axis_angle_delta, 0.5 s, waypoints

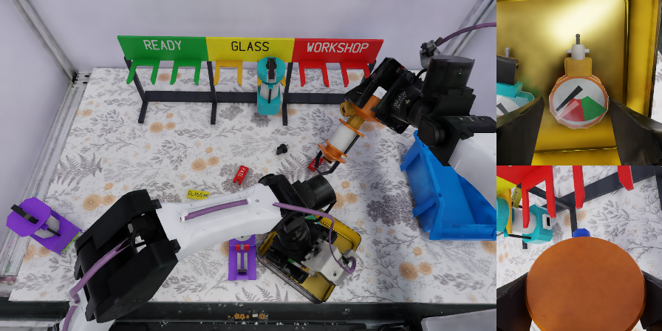R 464 -246 207, 85 22 -49, -9 -84 -54, 87. L 176 -101 27, -33 -38 -86, -76 65 0, 69. Camera 14 7 708, 50 0 -87, 1 -100 1

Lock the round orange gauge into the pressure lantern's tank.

right position: 0.0 0.0 0.0; rotation: -0.12 -0.50 -0.85 0.6; gripper: 4.7
left position: -0.1 0.4 -0.3; rotation: 0.53 -0.83 0.17 0.4; gripper: 6.9
